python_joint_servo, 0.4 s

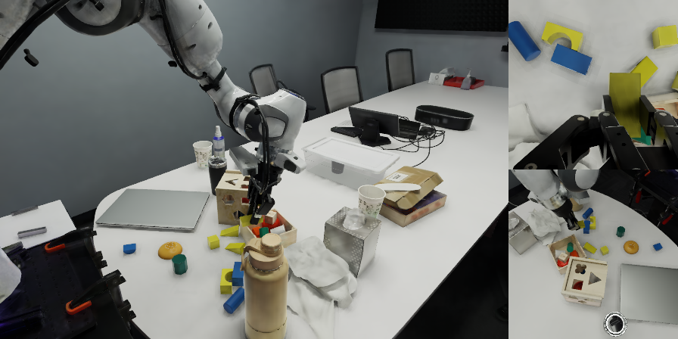R joints -16 47 7 -95 -4 124 13, 580 -88 144, -30 10 -95, 37 93 -2, 29. Camera 126 -650 646, 57 69 -44, 77 -64 -1
arm.servo_j([-0.285, 0.820, 0.126, -1.659, -0.074, 2.161, 0.223])
arm.gripper.move(0.029)

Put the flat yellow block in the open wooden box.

arm.servo_j([-0.242, 1.068, 0.132, -1.263, -0.030, 1.998, 0.316])
arm.gripper.move(0.000)
